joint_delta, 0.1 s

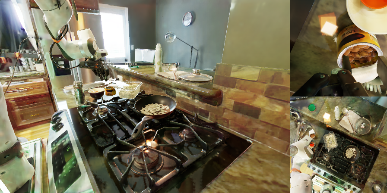R joints 23 16 21 -118 -23 154 31, 490 468 136, 32 21 -92, -50 86 2, 36. Camera 197 -540 373, 50 79 -35, 84 -54 -1

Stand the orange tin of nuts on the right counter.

R517524486527469506520501
